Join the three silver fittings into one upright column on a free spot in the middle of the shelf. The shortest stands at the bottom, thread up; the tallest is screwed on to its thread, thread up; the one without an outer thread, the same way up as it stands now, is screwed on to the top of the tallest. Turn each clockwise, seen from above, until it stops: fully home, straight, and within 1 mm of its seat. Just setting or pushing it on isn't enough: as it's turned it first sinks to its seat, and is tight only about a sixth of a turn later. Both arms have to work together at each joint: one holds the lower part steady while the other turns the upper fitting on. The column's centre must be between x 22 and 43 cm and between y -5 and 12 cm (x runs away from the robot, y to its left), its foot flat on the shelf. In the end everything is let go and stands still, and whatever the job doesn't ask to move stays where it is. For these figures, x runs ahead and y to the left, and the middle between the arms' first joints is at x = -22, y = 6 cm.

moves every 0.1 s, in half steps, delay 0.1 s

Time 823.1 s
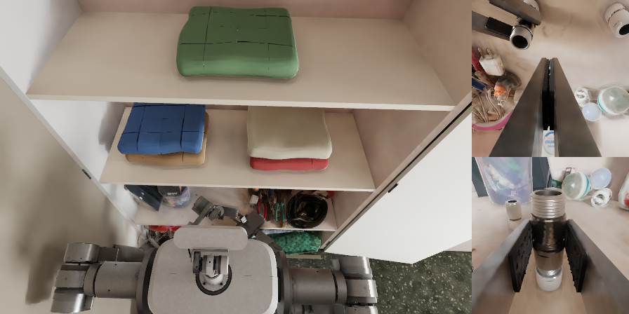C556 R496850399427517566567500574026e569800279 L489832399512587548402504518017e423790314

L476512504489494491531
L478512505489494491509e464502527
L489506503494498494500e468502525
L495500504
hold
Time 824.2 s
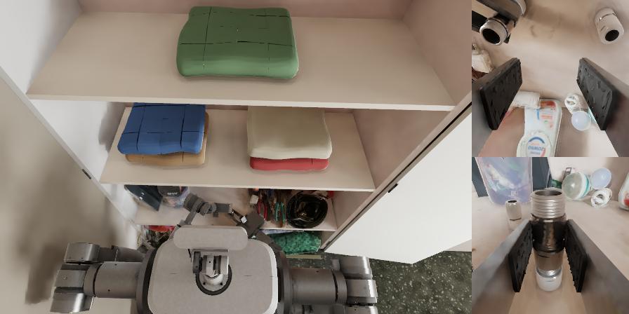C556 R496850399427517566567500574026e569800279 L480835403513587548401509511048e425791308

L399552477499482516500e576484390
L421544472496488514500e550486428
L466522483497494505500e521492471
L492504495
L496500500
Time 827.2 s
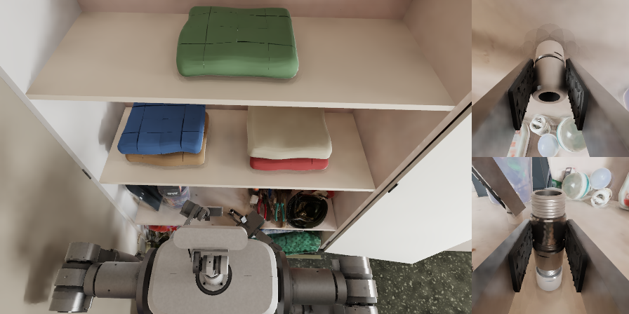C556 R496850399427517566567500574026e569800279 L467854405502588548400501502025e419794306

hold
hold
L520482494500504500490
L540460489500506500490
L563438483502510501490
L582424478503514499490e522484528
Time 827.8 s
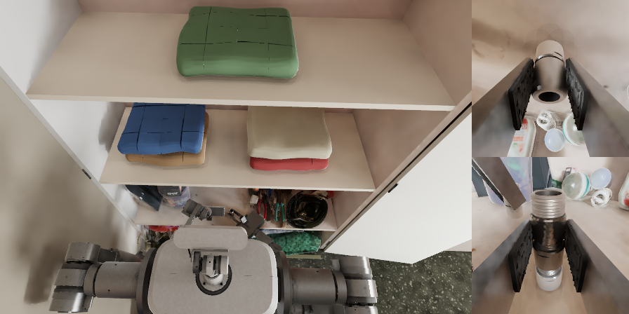C556 R496850399427517566567500574026e569800279 L474847403503588548400500506025e422793308

L587430479501514498490e520480539
L579438483500512500490
L568458486500508500490
L561478486499508502490
L541492491499506502490e501486540
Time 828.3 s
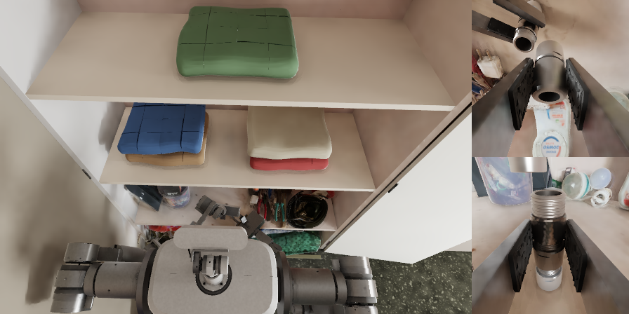C556 R496850399427517566567500574026e569800279 L494833398509588547401501517025e429788313

L525498494e483490546
L507502500
hold
hold
hold
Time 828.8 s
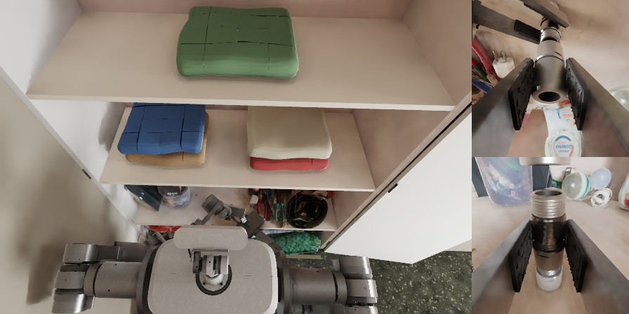C556 R496850399427517566567500574026e569800279 L498832397509588547402501518025e430786318

hold
hold
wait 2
L497512501e494502501
L495532504e488506500
L494536506e489506498
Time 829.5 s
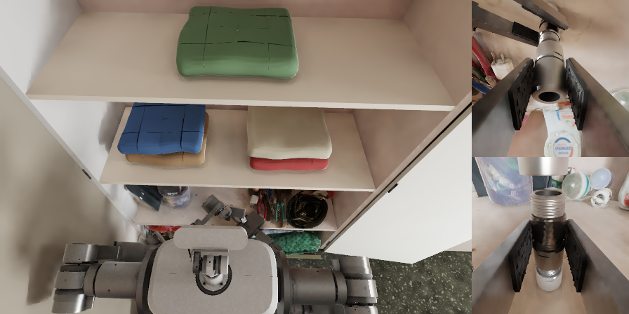C556 R496850399427517566567500574026e569800279 L498835398509588547402500518025e429786318

L496518502e496502500
hold
hold
hold
hold
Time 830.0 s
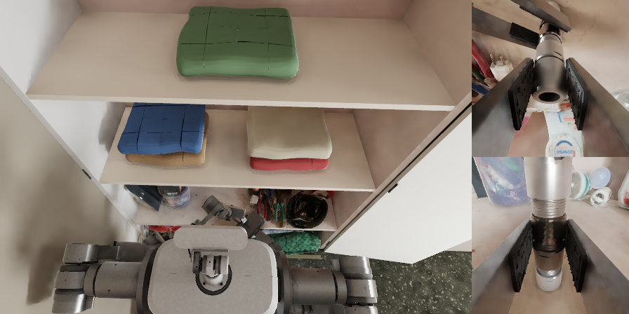C556 R496850399427517566567501574026e569800279 L498836398510587548402501519025e428786319

L498502499499500502533
L497502501499500502533
L499500502500500500516
hold
hold
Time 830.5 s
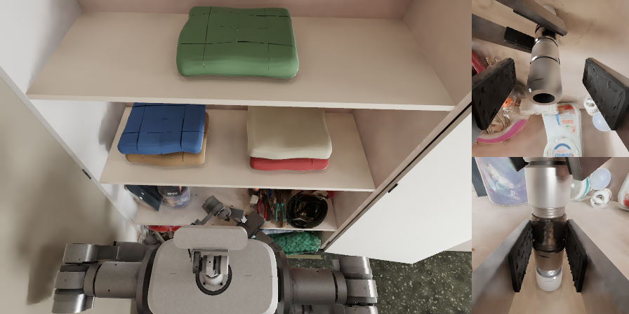C556 R496850399427517566567499574026e569800279 L497838398509588547402500518058e428786319

hold
L502506501490484489500
L502512504482468479500
L503514502473456479500e521482523
L503514499469448478500e524474537
L501508503467444484500
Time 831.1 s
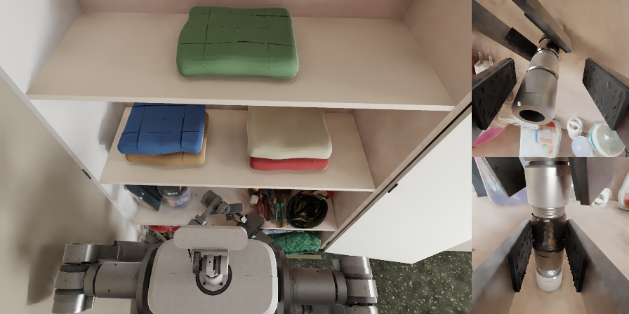C556 R496850399427517566567499574026e569800279 L497841399510594533403516484058e433782322

L501510498467442489500
L505504496468442494500e536454548
L501502494468444499500e524448563
L500494500475452503500
L501492498481460504500
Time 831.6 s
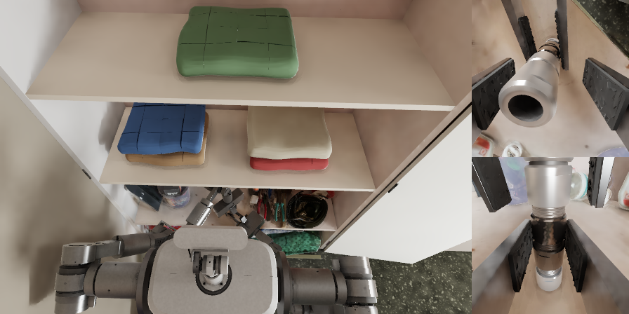C556 R496850399427517566567499574026e569800279 L497844397503600507428507431058e441772333

L502488501488474504500
L499488502492482505500e494470539
L499492502498490503500
L501496503
hold
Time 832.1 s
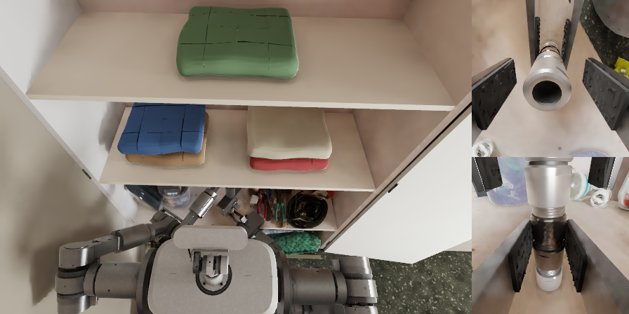C556 R496850399427517566567499574026e569800279 L498841397500600501439501421058e442764342

hold
L504504498500500500491
L508508495500500500491
L506504499500500500483
L502500501500500500483e493496512
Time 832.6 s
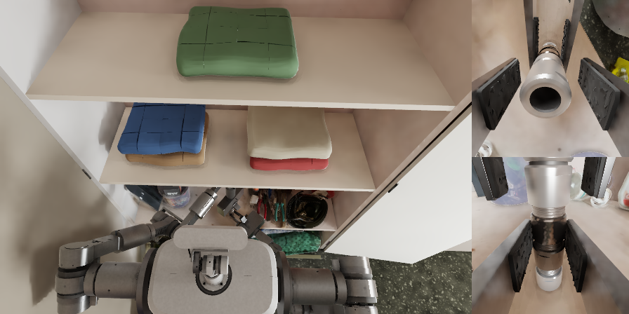C556 R496850399427517566567499574026e569800279 L498842397500600501439501421039e442764342

L500500500500500500483e491498511
L500500500500502500483
L500500500500500500483
L500500500500500500491
L500500500500502500491e499498502
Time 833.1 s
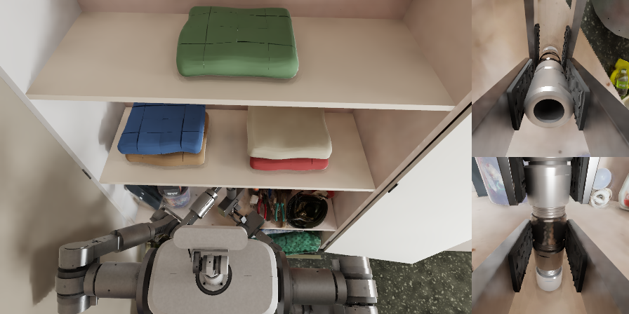C556 R496850399427517566567499574026e569800279 L499842396500600501439501421026e442764342

L500500500500504500491e499498502
L500500500500506500490e500500500
L500500500500510500490e500500500
L500500500500516500490e500500500
L500500500500518500490e499500502
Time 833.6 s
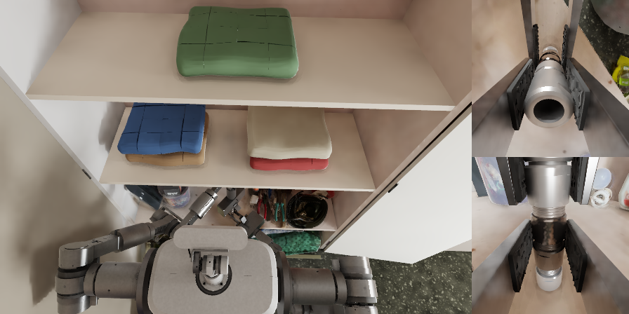C556 R496850399427517566567499574026e569800279 L499842396500600501433501426026e442764343

L500500500500520500490e499498502
L500500500500524500490e500500500
L500500500500528500490e502500501
L500502500500530500490e500500500
L500502500500532500490e502498501
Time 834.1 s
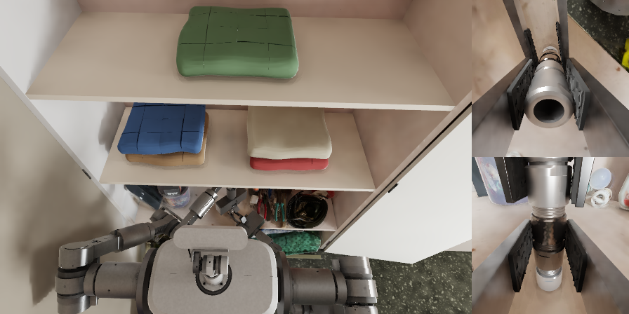C556 R496850399427517566567499574026e569800279 L499842396500600501417501445026e442764343

L500500500500534500490e502498501
L502500501500536500490e502498501
L502500501500538500490e502498501
L500500500500540500490e500500500
L500502500500542500490e499500502
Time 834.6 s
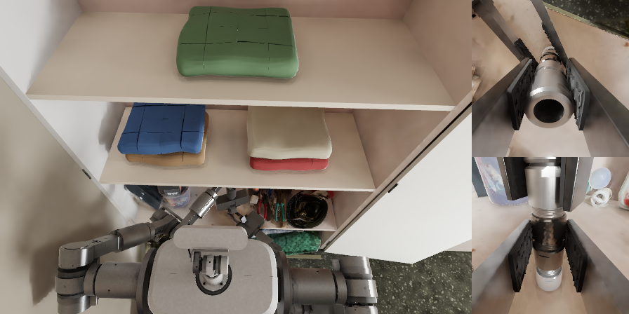C556 R496850399427517566567500574026e569800279 L498842396500600501403500478026e442764343

L500502500500542500490e499500502
L502500501500544500490e500500500
L501500503500546500490e500500500
L501502503501548498490e500502500
L502502501501548498490e498502499
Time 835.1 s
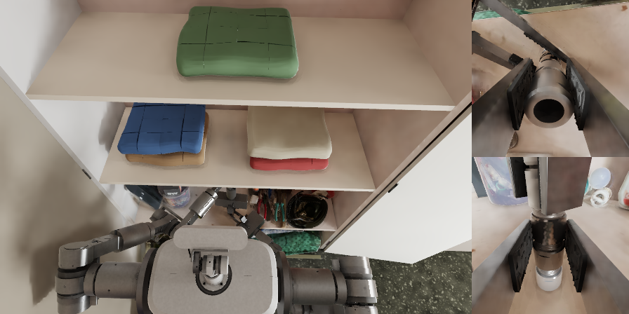C556 R497850399427517566567500574026e569800279 L498842397500600501402500522026e442764343

L502500501500548500490e502498501
L502500501500550500490e502498501
L500500500500550500490e500500500
L500500500500550500490e500500500
L500502500500550500490e500500500
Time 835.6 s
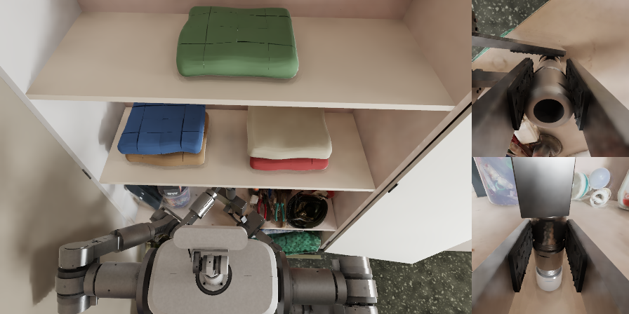C556 R496850399427517566567500574026e569800279 L498843397500600501424500565026e442764343

L502502501500550500490e500500500
L502500501500552500490e500500500
L500500500500552500490e497502501
L500500500500550500490e498502499
L503500499500548500490e500502500
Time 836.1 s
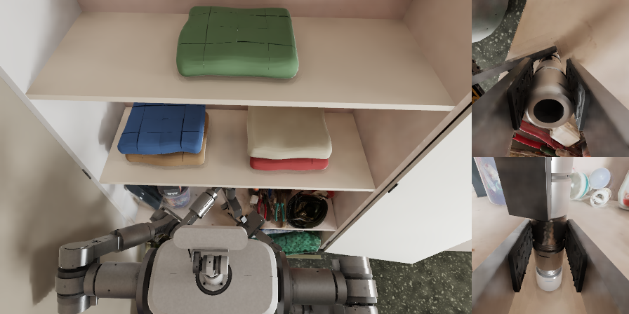C556 R496850399427517566567500574026e569800279 L498843397500600501465499594026e442764343

L502502501500548500490e498502499
L502502501498548499490e498502499
L501500498500548500490e498502499
L501500498501546498490e497504498
L500500500501546498490e498502499
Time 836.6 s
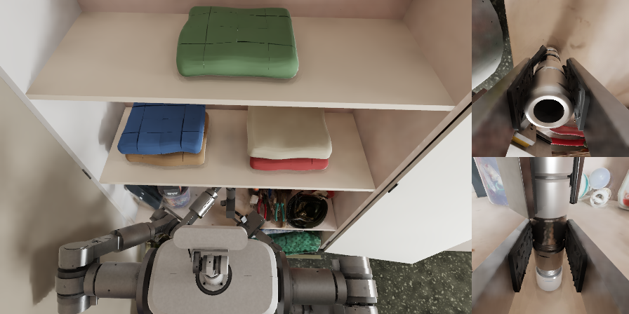C556 R496850399427517566567500574026e569800279 L498843398500600501510499599026e442764343

L500502500500544500490e500498500
L503502499500542500490e503496502
L503500499500546500490e502498501
L500500500500544500490e502498501
L500500500500542500490e502498501
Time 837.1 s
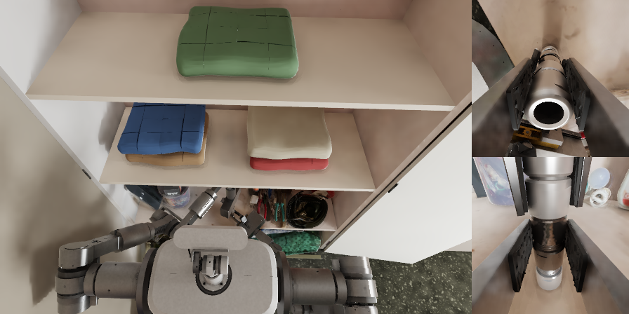C556 R497850399427517566567500574026e569800279 L498843398501600502545498589027e442764343

L501500498500540500490e502498501
L500500500500538500490e501498503
L500502500500536500490e501498503
L501502498498534499490e502498501
L501500498498530499490e502498501
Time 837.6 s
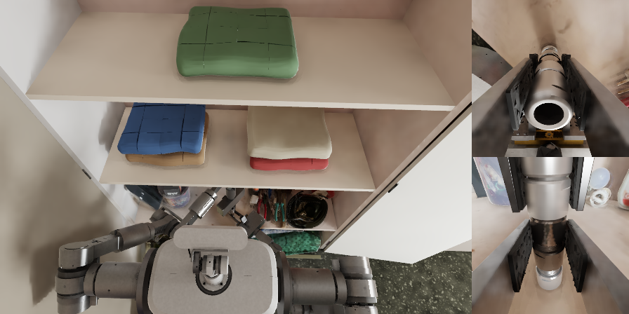C556 R497850399427517566567500574026e569800279 L498843398502600501570498571027e442764343

L502500501500526500490e502498501
L500500500500524500490e502498501
L500500500500520500490e500500500
L501502498500516500490e500498500
L501500498500512500490e500500500
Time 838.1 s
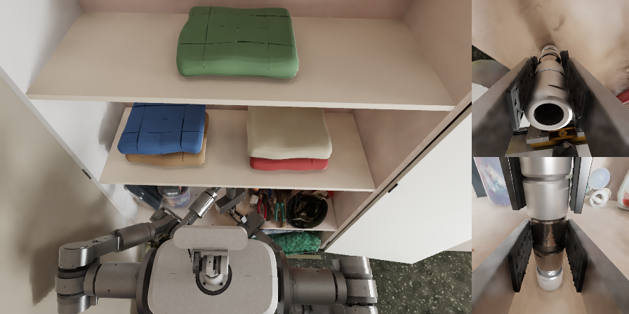C556 R497850399427517566567500574026e569800279 L498843398501600501581498558027e442764343

L500500500500510500490e500498500
L500500500500506500490e499500502
hold
hold
hold
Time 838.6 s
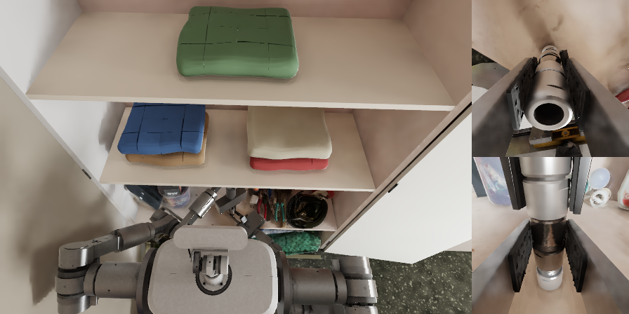C556 R497850399427517566567500574026e569800279 L499843398501600501583498556027e442764343

hold
L500500500500502500540
L500500500500502500540
L500500500500498500525
hold
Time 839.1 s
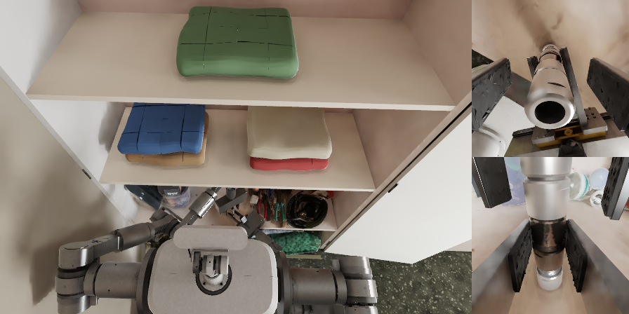C556 R496850399427517566567500574026e569800279 L499844398501600501585498553068e441766341

hold
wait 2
L504496493510492492500
L509492486521484482500
L508492472524476477500
L507486467527470477500e430578430
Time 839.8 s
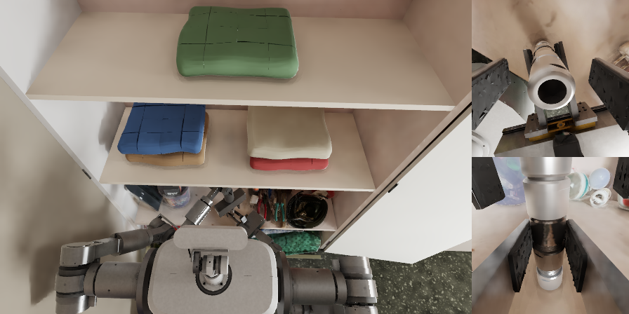C556 R496850399427517566567500574026e569800279 L501841395512598514576481562069e436775332

R500500500500500500525 L507480462524466480500e441560439
R500500500500500500525 L504476460523464486500
R522494481500500500510 L505472458519460493500
R543490461 L502468459514458497500e516508456
R550494454 L502468466511464502500e520496484
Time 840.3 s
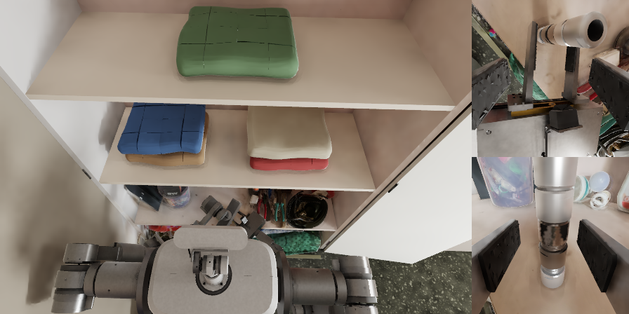C556 R500849395427516566567500574050e572800275 L501834384513592538544460580069e430786315

R550494454 L500472474507472507500
R541494462 L500478481504478505500
R533496471 L501484487501486503500
R518498486 L501492494499494502500e501492522
R505502496 Le491496525
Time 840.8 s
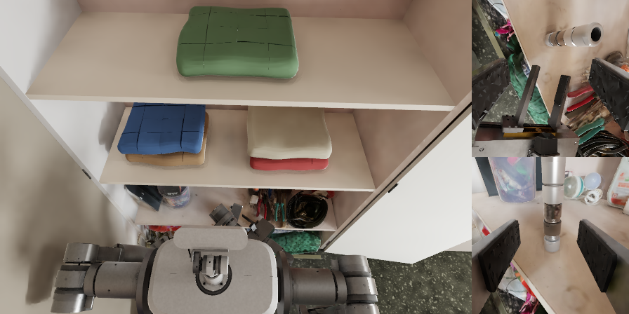C556 R510848386427517566567500574050e579800265 L502829379503591542531459586069e436785313

hold
hold
hold
hold
hold
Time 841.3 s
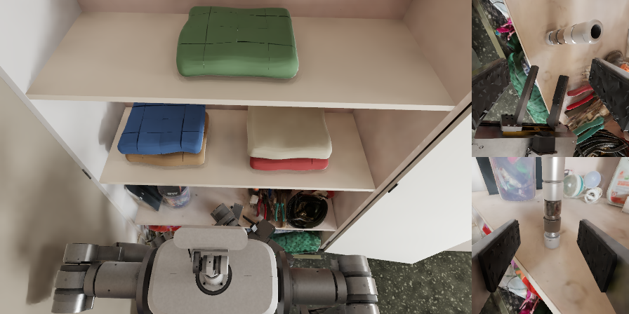C556 R510848386427517566567499574050e580800264 L502828380502590543531459586069e435784315

hold
hold
hold
hold
hold
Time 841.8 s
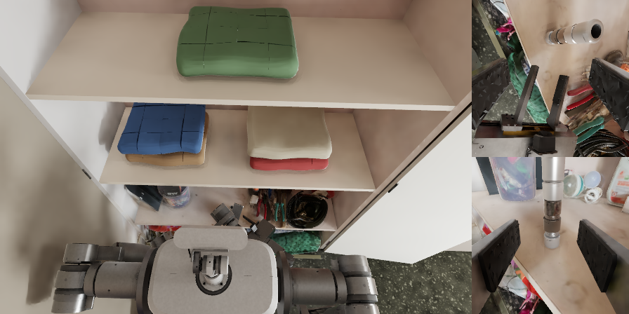C556 R510848386427517566567499574050e580800264 L502828380502590543531459586069e435784315

hold
hold
hold
hold
hold
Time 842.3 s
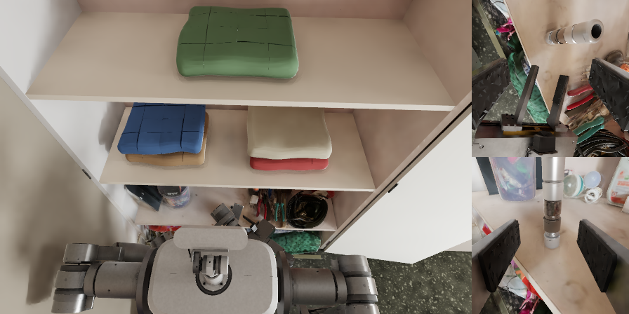C556 R510848386427517566567499574050e580800264 L502828380502590543531459586069e435784315

done
